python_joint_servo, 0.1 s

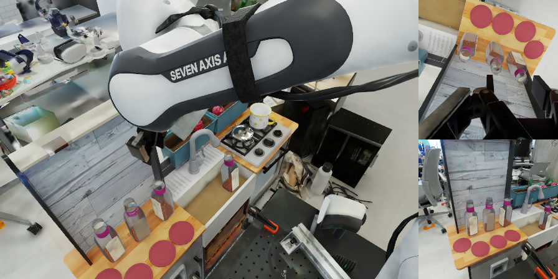R joints 6 -11 3 -131 3 129 -13, 512 82 478, 12 5 -99, -34 94 1, 50. Camera 153 295 919, 48 -52 -71, -74 -68 0
arm.servo_j([0.102, -0.184, 0.045, -2.288, 0.047, 2.245, -0.222])
arm.gripper.move(0.050)

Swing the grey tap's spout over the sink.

arm.servo_j([0.078, -0.132, 0.006, -2.290, 0.031, 2.316, -0.325])
